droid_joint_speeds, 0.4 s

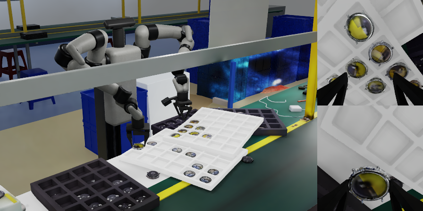R joints -75 62 -91 -111 -18 -6 -59, 388 -181 113, -3 1 -100, 65 76 -1, 52. L joints -71 73 -92 -136 -15 31 -59, 329 167 137, 2 0 -100, -90 43 -1, 60. Torso joints 669. Base. Camera 1519 -1115 833, -69 64 -34, 68 73 0

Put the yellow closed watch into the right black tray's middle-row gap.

[0.02, 0.43, 0.05, 0.45, -0.13, -0.69, 0.22, 0.48, 0.06, -1.06, -0.12, -0.04, 0.15, 0.95, 0.06, 0.33, 0.000, 0.000, 0.000, 0.000]
